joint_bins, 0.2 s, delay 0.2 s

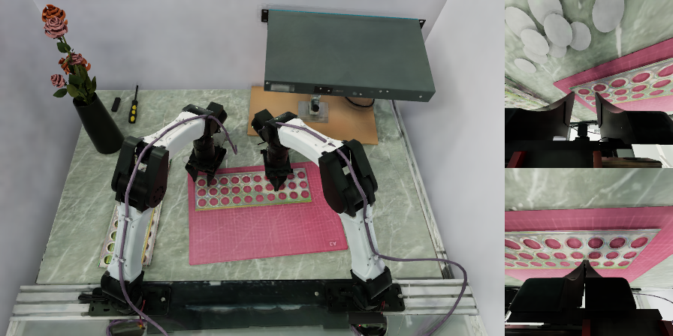R joints 31 128 100 -64 0 26, 329 -90 24, -1 -1 -100, 8 -100 1, 0. L joints -25 130 104 -66 0 -4, 356 137 21, -3 1 -100, -36 -93 0, 43. Camera -170 6 949, 52 -2 -85, -2 -100 1

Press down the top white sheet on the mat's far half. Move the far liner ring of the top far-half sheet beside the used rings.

128 128 127 128 128 128 0 128 128 127 128 128 128 130
